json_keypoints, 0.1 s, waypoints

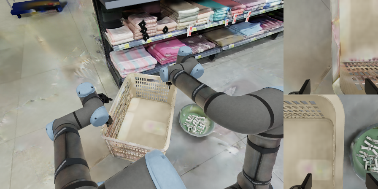R 665 -121 344, 0 0 -100, -19 -98 -1, 86. L 364 340 343, 4 -1 -100, -19 -98 0, 86. Camera -69 71 1107, 66 5 -75, 6 -100 -1
{"right": {"points": [664.6, -121.2, 463.6, 674.8, -68.5, 343.9, 655.1, -172.8, 343.3]}, "left": {"points": [359.3, 340.9, 462.5, 353.4, 288.2, 342.4, 374.0, 392.3, 342.6]}}

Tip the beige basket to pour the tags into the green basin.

{"right": {"points": [663.3, -121.1, 480.0, 675.2, -68.1, 360.4, 654.6, -173.0, 359.7]}, "left": {"points": [357.9, 340.2, 475.8, 352.8, 287.8, 355.4, 373.3, 392.7, 356.4]}}
